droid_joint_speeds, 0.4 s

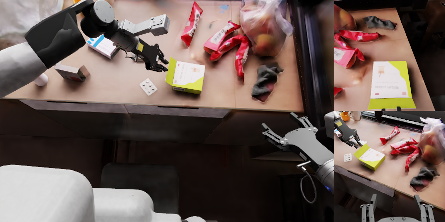R joints -63 46 105 -122 47 60 72, 260 -427 229, 76 31 -57, 39 -92 0, 70. L joints -94 12 98 -62 -60 25 -56, 491 -134 75, -8 -67 -74, -99 12 0, 21. Camera 109 -156 758, 31 1 -95, 5 -100 1

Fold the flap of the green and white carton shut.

[0.00, 0.00, 0.00, 0.00, 0.00, 0.00, 0.00, 0.00, 0.08, -0.10, 0.02, 0.07, 0.01, -0.03, 0.06, 0.71]
